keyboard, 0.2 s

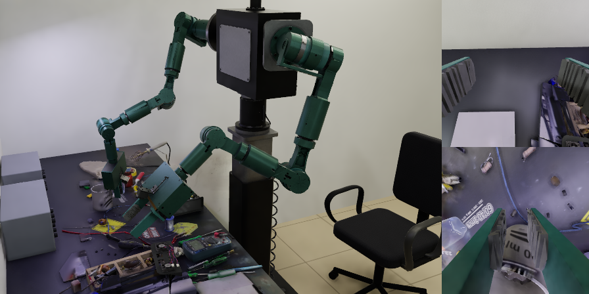R -433 824 1689, 1 97 22, -15 22 -96, 21. L -219 556 968, -70 65 -31, -40 1 92, 80. Base. Camera 900, 0 34 94, 100 0 0

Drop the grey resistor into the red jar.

R> d2 f9 k3 j2 x2
